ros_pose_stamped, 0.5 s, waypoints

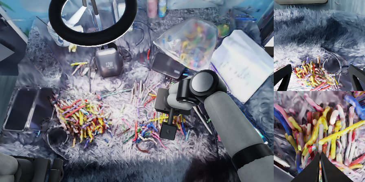R 523 -151 29, 7 -3 -100, 18 98 -1, 3. L 306 174 154, 3 -2 -100, 2 100 -2, 89. Camera 310 -79 683, 38 6 -92, 5 -100 -5
right_pose: {position: {x: 0.5232, y: -0.1509, z: 0.0292}, orientation: {x: 0.092, y: 0.995, z: -0.009, w: 0.037}}
right_gripper: {position: 0.0026}
left_pose: {position: {x: 0.3064, y: 0.1740, z: 0.1536}, orientation: {x: 0.012, y: 1.000, z: -0.010, w: 0.015}}
left_gripper: {position: 0.0893}

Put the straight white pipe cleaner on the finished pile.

right_pose: {position: {x: 0.5209, y: -0.1534, z: 0.0492}, orientation: {x: 0.093, y: 0.995, z: -0.011, w: 0.038}}
right_gripper: {position: 0.0000}
left_pose: {position: {x: 0.3045, y: 0.1729, z: 0.1518}, orientation: {x: 0.012, y: 1.000, z: -0.010, w: 0.015}}
